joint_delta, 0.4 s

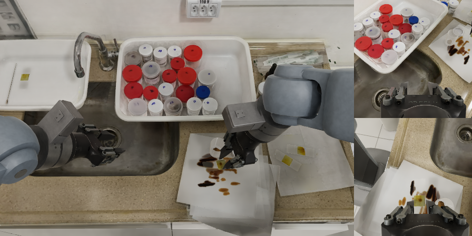R joints -101 -56 61 115 66 -17 -43, 355 -108 98, -9 26 -96, 97 22 -3, 24. L joints 79 44 -39 -131 -109 20 5, 391 141 137, 34 -41 -85, -78 -62 -2, 42. Camera 121 6 836, 43 -1 -90, -1 -100 0

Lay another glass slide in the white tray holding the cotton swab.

R452449555464524522510490 L561563409504486497518501
